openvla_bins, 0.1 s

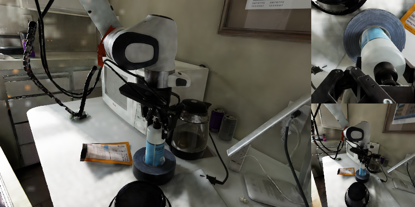R 5 95 594, -3 90 43, -72 -32 62, 62. Camera 473, 8 -92 -38

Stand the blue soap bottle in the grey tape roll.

128 128 128 128 128 128 254
